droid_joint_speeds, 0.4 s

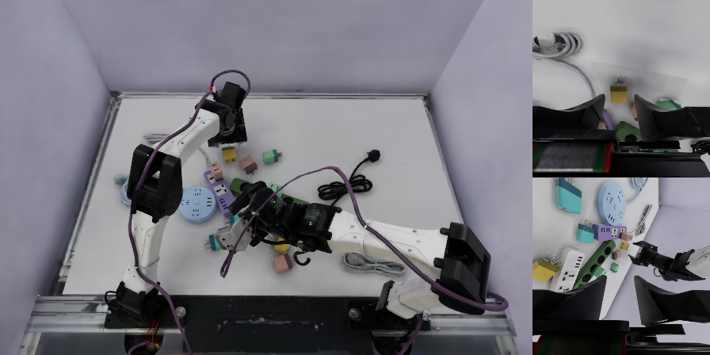R joints 66 83 62 -19 13 -75, 233 36 188, 52 59 -62, 46 42 78, 55. L joints -24 131 114 -45 -17 -30, 501 127 68, 52 10 -85, 19 -98 1, 63. Camera -162 -4 934, 52 1 -85, 1 -100 -1

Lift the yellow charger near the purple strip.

[0.00, 0.00, 0.00, 0.00, 0.00, 0.00, 0.37, 0.02, 0.01, -0.18, 0.20, 0.01, 0.02, 0.26]
